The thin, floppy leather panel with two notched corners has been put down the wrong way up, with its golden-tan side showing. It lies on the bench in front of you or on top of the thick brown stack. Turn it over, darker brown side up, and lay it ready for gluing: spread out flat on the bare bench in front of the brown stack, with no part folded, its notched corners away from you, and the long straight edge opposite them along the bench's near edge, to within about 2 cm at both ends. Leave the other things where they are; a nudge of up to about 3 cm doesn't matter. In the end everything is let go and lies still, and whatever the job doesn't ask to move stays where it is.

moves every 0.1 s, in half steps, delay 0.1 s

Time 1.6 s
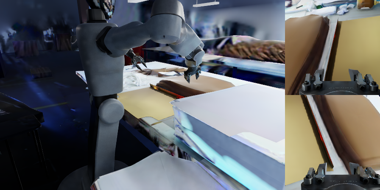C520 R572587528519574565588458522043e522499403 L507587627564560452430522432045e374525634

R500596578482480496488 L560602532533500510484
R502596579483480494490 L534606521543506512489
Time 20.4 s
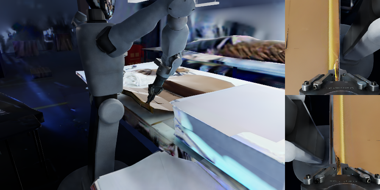C520 R502613504460589519582526550009e532485422 L450613586498590456418473449009e378493632

R466570479 L466568474
R475560483 L478558481
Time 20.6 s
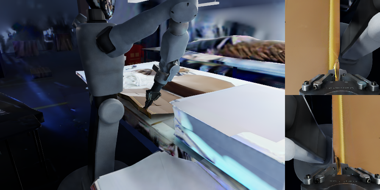C520 R499621501459589519582527550009e536489425 L447622584497589455418472450009e379498634

R482550487498500504492 L483548485
R488536492 L489536490
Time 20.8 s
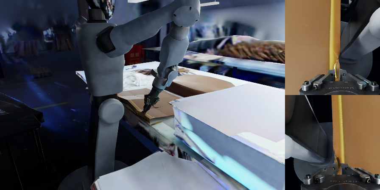C520 R497625500458589518582528550009e537491426 L446625583497589455418472450009e379500635

R493526496 L491526491
R496514498 L495514496
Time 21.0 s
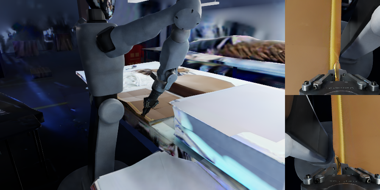C520 R496628500458589518582529550009e539493427 L445628583497589455418472450009e379503635

R498506499 L497506496
L499502497
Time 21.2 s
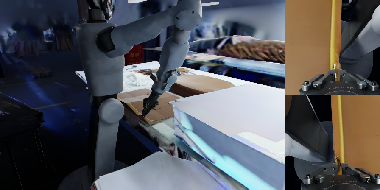C520 R496628500458589518582529550009e539493427 L445628583497589455418472450009e379503636

L499502497
L499502497
L499502497
hold
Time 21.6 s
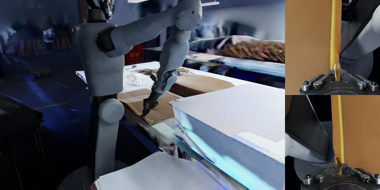C520 R496628500458589518582529550009e539493427 L445629583497589454418471450009e379503636

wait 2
R501504498 L498504499
R504508497 L497508501
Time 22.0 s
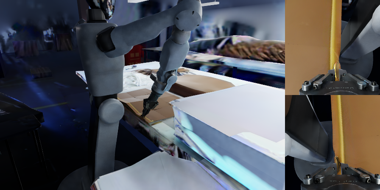C520 R496628500458589518582529550009e539494428 L445629582497589454418471450009e379504636

R502506496500500500523 L499506502499500502522
R501502498500500500523 L499502502499500502522
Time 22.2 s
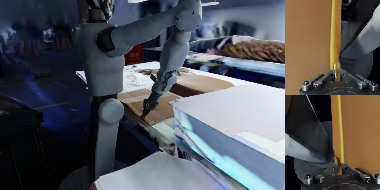C520 R497629500458589518581529550011e539494428 L444629582496589454419471450011e379505636

R501500498500500500520 L501500503500500500519
R501500498499500502506 L498502504500500500506
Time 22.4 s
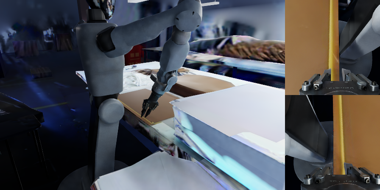C520 R497629500457589519581528551030e539494428 L445629582496588454419470450029e379505636

hold
L498502504
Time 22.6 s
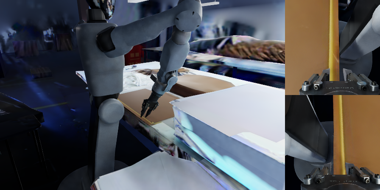C520 R497629500457588518581529550031e539494428 L445629582496588453419470450030e379505636

hold
hold
